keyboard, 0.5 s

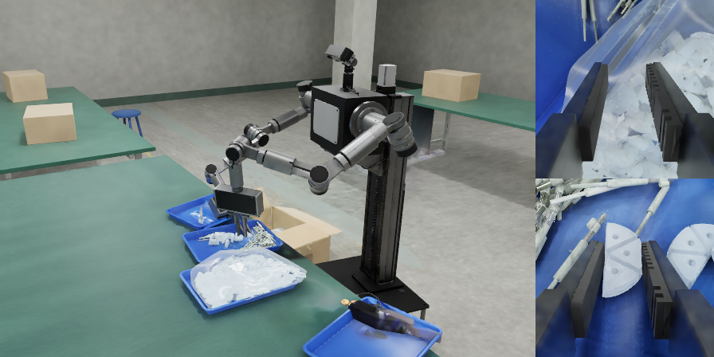R -86 846 1708, 49 63 -60, -78 0 -63, 19. L -89 746 1494, 6 99 15, 91 1 -41, 20. Camera 864, 0 34 94, 100 0 0

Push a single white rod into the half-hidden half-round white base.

R> a2 r20 w1 x19
